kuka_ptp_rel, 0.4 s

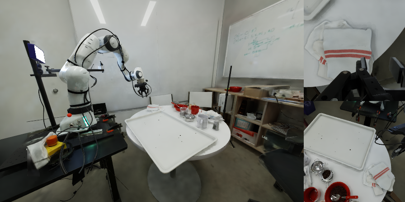R joints 21 35 3 -104 -16 143 -10, 618 258 183, 13 -9 -99, -73 67 -16, 42. Camera 55 -798 465, 51 81 -27, 84 -54 -5

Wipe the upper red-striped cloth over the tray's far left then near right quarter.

PTP_REL {A1 0.77, A2 4.36, A3 0.07, A4 5.80, A5 0.20, A6 -1.57, A7 0.07}
GRIP(41.9)
